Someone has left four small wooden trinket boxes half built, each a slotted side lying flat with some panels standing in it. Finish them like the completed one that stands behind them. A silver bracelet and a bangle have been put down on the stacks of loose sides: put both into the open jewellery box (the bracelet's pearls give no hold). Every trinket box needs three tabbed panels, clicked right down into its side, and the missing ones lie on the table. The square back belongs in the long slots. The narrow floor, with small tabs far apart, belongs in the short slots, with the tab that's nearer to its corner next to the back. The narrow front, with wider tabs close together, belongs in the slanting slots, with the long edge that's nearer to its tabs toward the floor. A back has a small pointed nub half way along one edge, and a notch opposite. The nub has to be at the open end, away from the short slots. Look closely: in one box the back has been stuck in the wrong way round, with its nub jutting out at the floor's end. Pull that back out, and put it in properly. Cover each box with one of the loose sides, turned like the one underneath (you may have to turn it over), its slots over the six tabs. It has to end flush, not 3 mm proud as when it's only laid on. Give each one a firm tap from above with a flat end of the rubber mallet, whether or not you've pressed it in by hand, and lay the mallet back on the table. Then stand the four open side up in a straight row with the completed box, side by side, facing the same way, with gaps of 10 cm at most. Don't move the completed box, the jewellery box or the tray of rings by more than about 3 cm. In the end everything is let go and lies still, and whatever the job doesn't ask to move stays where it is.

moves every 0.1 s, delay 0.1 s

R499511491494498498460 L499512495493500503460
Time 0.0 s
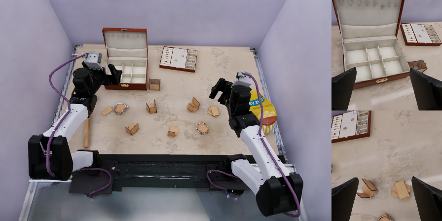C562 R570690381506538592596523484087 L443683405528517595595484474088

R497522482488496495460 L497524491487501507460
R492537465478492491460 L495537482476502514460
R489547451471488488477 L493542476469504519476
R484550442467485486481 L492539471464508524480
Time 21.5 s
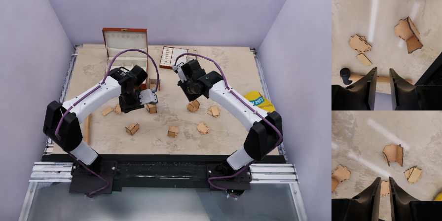C562 R536698375486587548583484553013 L463708365507599511511511401021

R565518430472520500500 L539504527498564508500
R560517435474518501500 L538505524497564508500
R548518445477515501500 L536505521496564508500
R539518453479512501500 L536506518495564509500
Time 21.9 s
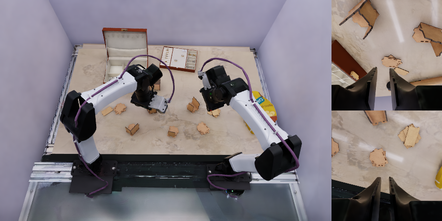C562 R556697359492592539593493536013 L477711373506599508454510412021

R526517463481509500500 L534506516495559508500
R519517470483506500500 L532507514495554507500
R513517476485504500500 L525507512495544506500
R510517479487503500500 L521507511496535505500
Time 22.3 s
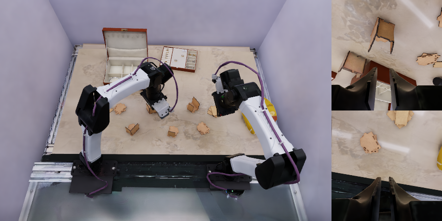C562 R565697353495594534597496525013 L489713380504600504415506447021

R506516482488501500500 L513511507497523503500
R503515483488499500500 L507516503497513502500
R502516484488499500500 L501515498497507503500
R502516485488499500500 L497516495496504503500
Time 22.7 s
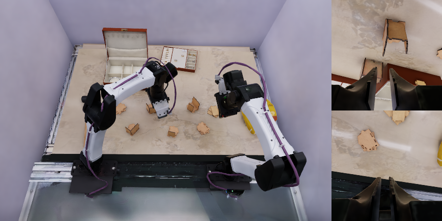C562 R566697352496594533597497523013 L494715382503600503406504466021

R502516485488499499500 L496515494495503504500
R501516485488499499500 L496512494496502504500
R501515487489499499500 L497509495496502503500
R501511491492499500500 L497508495496502503500
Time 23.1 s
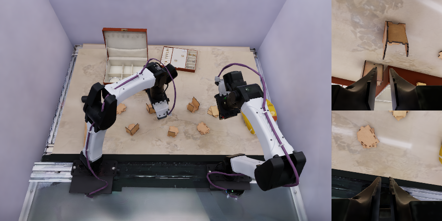C562 R567698349496596529597497523013 L494717382503600502406504467021

R500507496495500500500 L496508495496502503500
R500502499 L496508495496502503500
L497507496497502502500
L497505496497501502500
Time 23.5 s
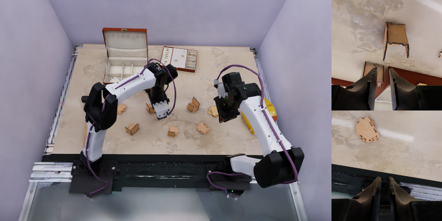C562 R567701347496597523597499524013 L494718382502600502405503468021

L497502497
R499499501 L498501497
R499499501 L498500497
L499498499
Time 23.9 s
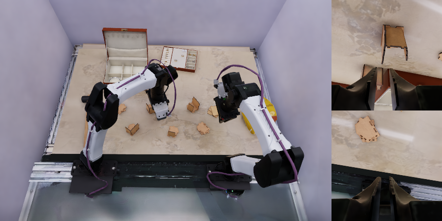C562 R567701347496597523597499524013 L494720382500600500405500469021

L500498499
R500499502 L501498500
R500499502 L501498501
L501498501
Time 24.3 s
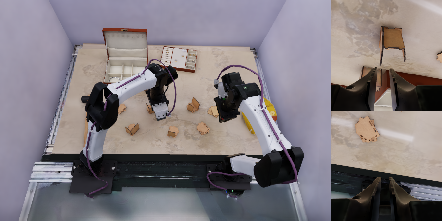C562 R567701347496597523597499524013 L493720381500600499405500469021

L501498502
L501498502
L501498502
L501498502
L501498502
L501498502
L501498502
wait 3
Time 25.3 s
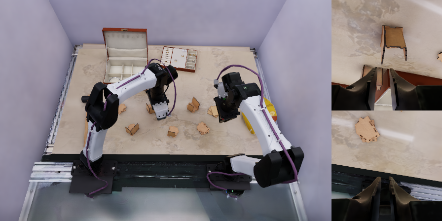C562 R567701347496597523597499524013 L494719381501600499405500469021

hold
L502505501502500498500
L505509502503501497500
L504515501503501497500
L502517498502501498500
L501515497
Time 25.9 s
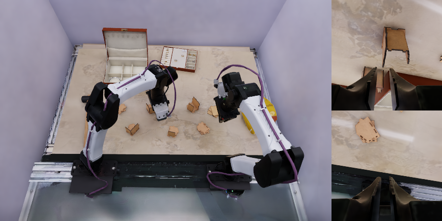C562 R567701348496597523597499523013 L494722381501600500405501469021

L502510498502501498500
L502508499
L502507498
L501508497
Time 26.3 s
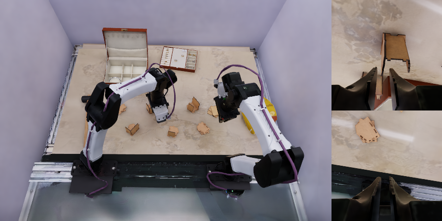C562 R567701348496597523597499523013 L494726381502600500405502469021

L500507497501501499500
L501506497
L501505497501501499500
L500505497
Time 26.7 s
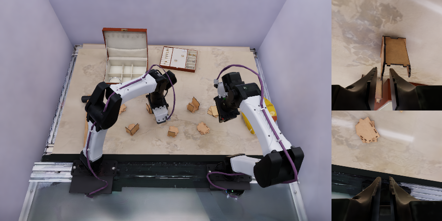C562 R567701348496597523597499523013 L494728381502600500405502469021

L500504496
L500502497
L500502497
L500502496
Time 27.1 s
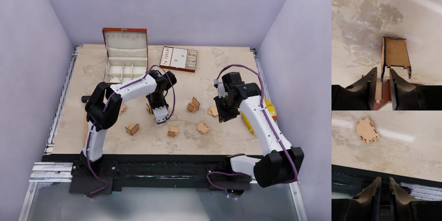C562 R567701348496597523597499523013 L494728381502600501405502469021

L500502496
L500501497
L502498498
L503496500
